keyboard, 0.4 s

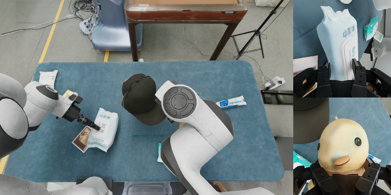R 143 603 214, 24 93 29, 67 -38 64, 73. L -262 772 177, 71 59 -37, 52 -80 -29, 40. Camera 862, -1 92 40, 100 1 0

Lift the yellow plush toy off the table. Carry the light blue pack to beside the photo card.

R> a31 r20 s32 q12 l1 x40 L> a1 f2 s24 e12 x39
